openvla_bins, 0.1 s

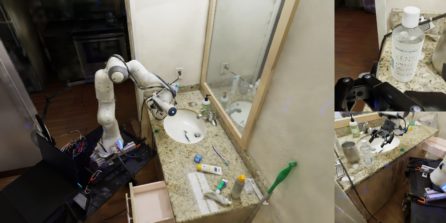R -85 -70 1792, -35 -21 91, 92 -24 30, 88. Camera 1211, 0 -77 -64

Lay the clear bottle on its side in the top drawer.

128 128 128 128 128 128 255
